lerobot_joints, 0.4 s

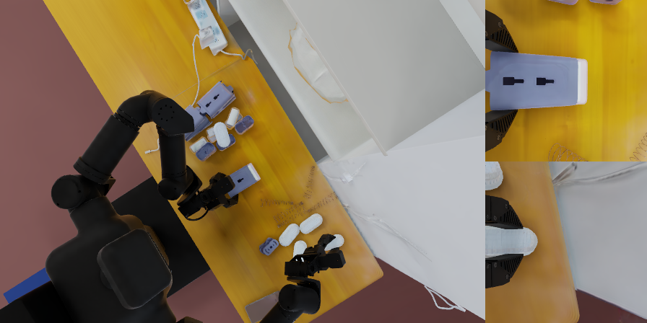R joints -12 -44 9 -106 -86 49 -55, 541 -364 31, 63 -16 -76, -25 -97 0, 37. L joints 85 155 45 -139 132 -40 75, 326 26 18, 42 -1 -91, -2 -100 0, 76. Camera 382 42 1287, 3 3 -100, 85 -53 1
{"right_j1.pos": -12.2, "right_j2.pos": -44.3, "right_j3.pos": 8.8, "right_j4.pos": -106.4, "right_j5.pos": -86.0, "right_j6.pos": 48.6, "right_j7.pos": -55.2, "right_grip.pos": 34, "left_j1.pos": 84.6, "left_j2.pos": 155.3, "left_j3.pos": 45.1, "left_j4.pos": -138.7, "left_j5.pos": 131.7, "left_j6.pos": -39.8, "left_j7.pos": 74.5, "left_grip.pos": 70}

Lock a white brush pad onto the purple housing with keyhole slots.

{"right_j1.pos": -11.9, "right_j2.pos": -44.2, "right_j3.pos": 8.8, "right_j4.pos": -106.5, "right_j5.pos": -85.6, "right_j6.pos": 48.0, "right_j7.pos": -54.9, "right_grip.pos": 0, "left_j1.pos": 83.3, "left_j2.pos": 156.5, "left_j3.pos": 44.2, "left_j4.pos": -139.0, "left_j5.pos": 133.1, "left_j6.pos": -41.0, "left_j7.pos": 73.6, "left_grip.pos": 32}
